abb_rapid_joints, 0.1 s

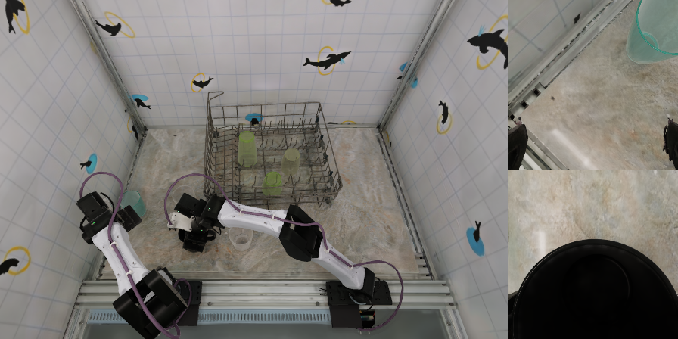R joints 70 139 123 -46 -9 -15, 179 250 74, 1 47 -88, 100 -5 -1, 96. L joints 42 57 45 -49 -1 0, 175 474 148, 35 34 -87, 70 -72 0, 95. Camera -171 15 971, 57 2 -82, 0 -100 -2
T_ROB_R: MoveAbsJ [69.6,139.5,122.8,-46.4,-9.4,-14.8], vmax, fine, tool0;
T_ROB_R: g_MoveTo 95.6;
T_ROB_L: MoveAbsJ [42.4,56.5,44.7,-49.2,-0.9,-0.1], vmax, fine, tool0;
T_ROB_L: g_MoveTo 94.6;

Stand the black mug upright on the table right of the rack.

T_ROB_R: g_MoveTo 90.6;
T_ROB_L: g_MoveTo 95.8;
